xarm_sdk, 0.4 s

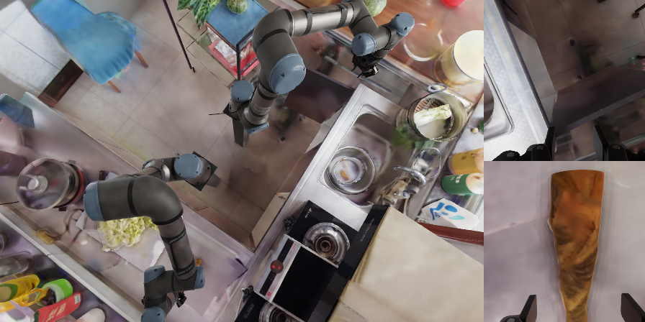R 256 -717 734, 0 0 -100, -97 25 0, 80. L 410 610 887, 0 0 -100, -94 34 0, 40. Camera 281 -199 1888, -9 13 -99, 83 56 0
right.set_servo_cartesian([256.2, -717.3, 734.4, 179.8, -0.1, -104.3])
right.set_gripper_position(774)
left.set_servo_cartesian([410.3, 609.6, 887.2, 179.8, -0.3, -110.0])
left.set_gripper_position(385)

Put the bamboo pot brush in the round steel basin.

right.set_servo_cartesian([251.5, -734.1, 714.2, 179.8, -0.1, -104.8])
left.set_servo_cartesian([410.3, 609.4, 887.0, 179.8, -0.2, -110.0])
left.set_gripper_position(386)
